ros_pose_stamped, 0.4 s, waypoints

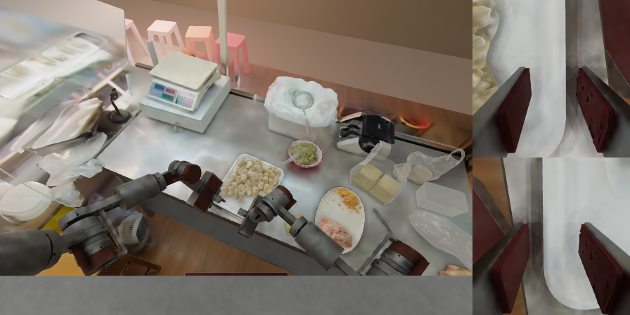R 420 -48 30, 30 13 -95, 86 -47 21, 33. L 488 71 32, -4 -47 -88, -86 47 -21, 31. Base. Camera 62 1 960, 59 0 -81, 0 -100 0
right_pose: {position: {x: 0.4205, y: -0.0478, z: 0.0297}, orientation: {x: 0.843, y: 0.513, z: 0.163, w: 0.023}}
right_gripper: {position: 0.0326}
left_pose: {position: {x: 0.4879, y: 0.0711, z: 0.0317}, orientation: {x: 0.474, y: -0.847, z: 0.199, w: 0.135}}
left_gripper: {position: 0.0314}
base: {forward: 0.0000, left: 0.0000, turn_left: 0.000}

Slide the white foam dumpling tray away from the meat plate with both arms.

right_pose: {position: {x: 0.4224, y: -0.0478, z: 0.0270}, orientation: {x: 0.843, y: 0.513, z: 0.163, w: 0.024}}
right_gripper: {position: 0.0323}
left_pose: {position: {x: 0.4881, y: 0.0727, z: 0.0270}, orientation: {x: 0.476, y: -0.847, z: 0.197, w: 0.134}}
left_gripper: {position: 0.0320}
base: {forward: 0.0000, left: -0.0001, turn_left: 0.000}
